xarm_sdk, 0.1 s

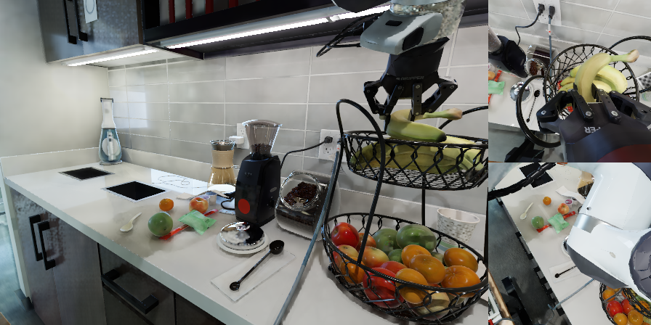R 569 -480 362, 56 3 -83, 13 -99 5, 35. Camera 2 -464 381, 84 50 -22, 51 -86 3
arm.set_servo_cartesian([568.5, -480.0, 361.9, 176.9, -33.8, 8.9])
arm.set_gripper_position(342)

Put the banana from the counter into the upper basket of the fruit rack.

arm.set_servo_cartesian([568.8, -480.3, 361.9, 176.8, -33.8, 9.0])
arm.set_gripper_position(340)
